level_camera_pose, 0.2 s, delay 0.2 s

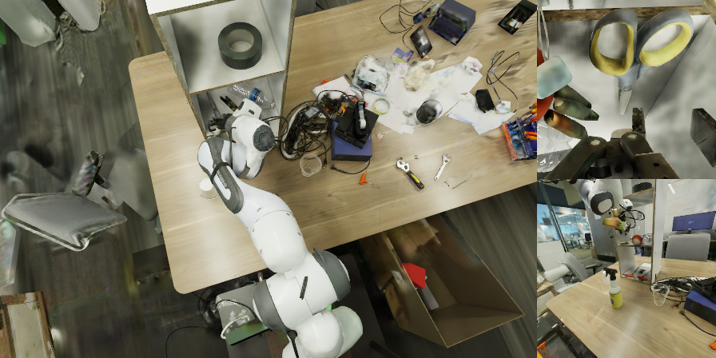R -157 1026 516, -45 72 53, -88 -23 -42, 34. Camera 1427, 2 96 27, 100 -2 0
R461756379455572553412477458034

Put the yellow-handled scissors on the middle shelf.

R464755373457572554412479458033
